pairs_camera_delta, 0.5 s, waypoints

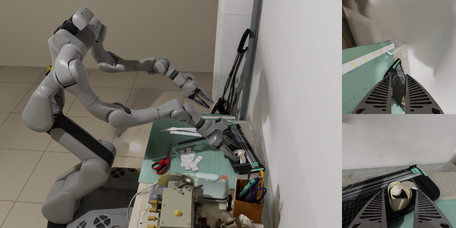R 323 195 1892, 75 61 26, -17 56 -81, 80. L 211 -53 2097, 77 63 7, 53 -57 -63, 33. Camera 1266, 0 -83 -56

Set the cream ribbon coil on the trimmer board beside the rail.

R: position x=-46 y=-57 z=-29 rotation rx=+0.0 ry=+0.1 rz=-0.1 grip=+1 | L: position x=+0 y=+0 z=+0 rotation rx=+0.0 ry=+0.0 rz=+0.0 grip=+1
